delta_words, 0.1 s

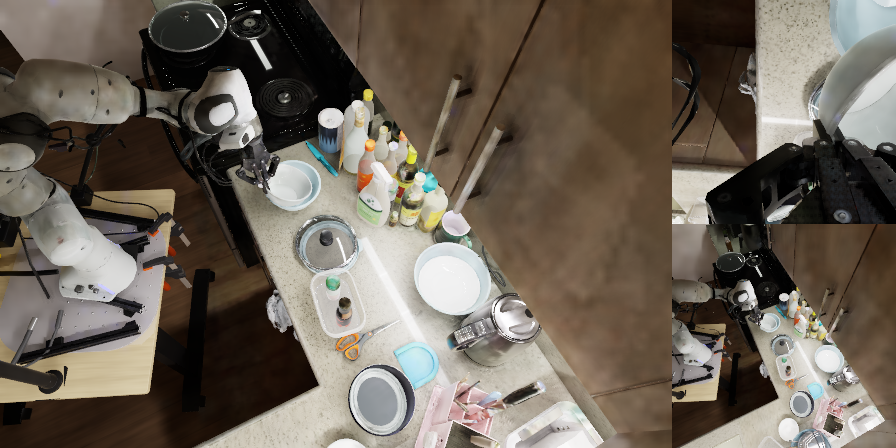R -183 1043 662, 21 89 -42, 86 4 51, 5. Camera 1185, 1 88 47, 100 -2 0

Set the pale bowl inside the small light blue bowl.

R right 7 down 4 away 27 cw 2 close 5
